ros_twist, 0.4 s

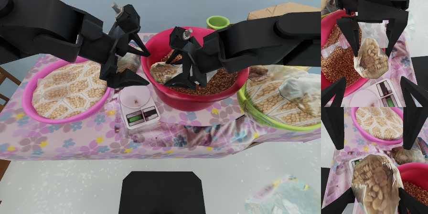R 472 1 273, 18 76 -62, 96 0 27, 55. L 461 61 306, 17 -77 -62, -97 0 -26, 77. Base. Camera 219 24 529, 51 -1 -86, 0 -100 1

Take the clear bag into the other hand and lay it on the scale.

right_twist: {linear: {x: 0.000, y: 0.000, z: 0.000}, angular: {x: 0.00, y: 0.00, z: 0.00}}
right_gripper: {position: 0.050}
left_twist: {linear: {x: 0.002, y: -0.051, z: -0.014}, angular: {x: -0.03, y: -0.04, z: -0.03}}
left_gripper: {position: 0.078}
cmd_vel: {linear: {x: 0.000, y: 0.000}, angular: {z: 0.000}}
